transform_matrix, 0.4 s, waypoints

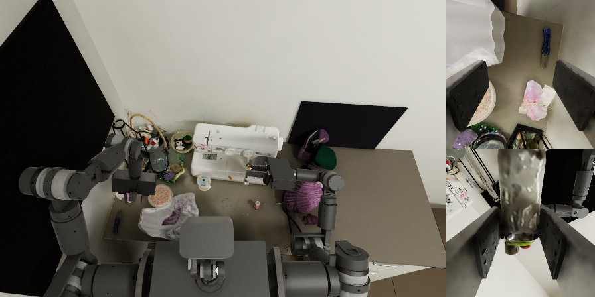R 389 -136 308, 6 99 9, -87 1 49, 30. L 320 325 189, -21 25 -95, -1 97 26, 55. Camera -88 -33 1230, 53 0 -85, -1 -100 0
right matrix: -0.491 -0.869 0.059 0.389 0.109 0.006 0.994 -0.136 -0.864 0.495 0.091 0.308; gripper: 0.030
left matrix: -0.977 -0.007 -0.212 0.320 -0.060 0.967 0.248 0.325 0.204 0.255 -0.945 0.189; gripper: 0.055

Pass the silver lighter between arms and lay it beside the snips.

right matrix: -0.498 -0.865 0.057 0.393 0.195 -0.048 0.980 -0.132 -0.845 0.499 0.193 0.323; gripper: 0.000
left gripper: 0.056
